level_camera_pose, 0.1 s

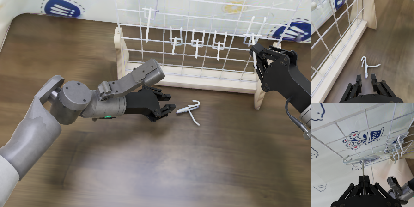R 180 585 383, -59 4 81, -20 96 -19, 3. L 32 826 392, 79 56 27, 36 -5 -93, 21. Camera 905, 0 90 43, 100 0 0
R545646346441504581480596481003 L508706348579556527536495407021

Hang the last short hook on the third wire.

R546646346441503581480596482000 L509708347577558528534500406021
